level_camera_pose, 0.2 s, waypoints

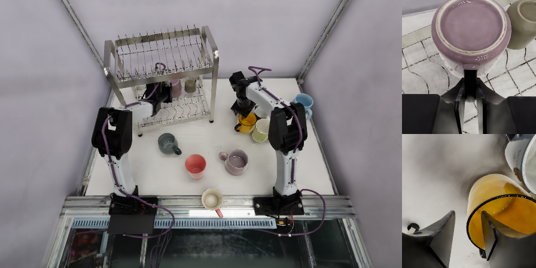R 183 775 551, 23 93 28, 77 0 -64, 37. L -181 747 675, 23 44 87, 97 -2 -25, 13. Camera 848, -2 87 50, 100 2 0
R546694388523593528577500436037 L455687419523544587597498475013

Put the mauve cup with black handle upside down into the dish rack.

R546694388523593528577500436038 L454688420524547585596498473000
